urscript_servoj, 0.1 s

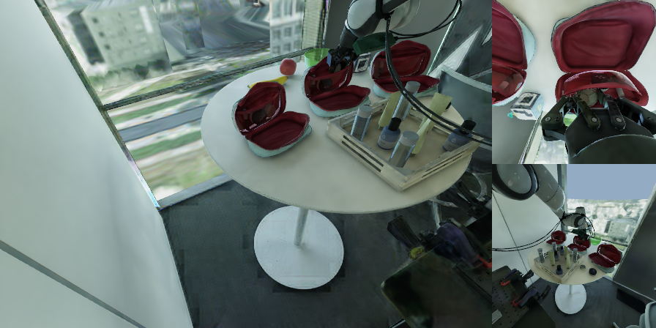R joints -13 50 7 -78 -6 147 0, 815 -110 102, 33 -2 -95, 8 100 0, 45. Camera 146 562 500, 67 -26 -70, -43 -90 -8
servoj([-0.2288, 0.8757, 0.1159, -1.3658, -0.0971, 2.5642, 0.0048])
rq_move(124)

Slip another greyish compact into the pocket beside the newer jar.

servoj([-0.2381, 0.9000, 0.1251, -1.3258, -0.0992, 2.5273, -0.0289])
rq_move(242)
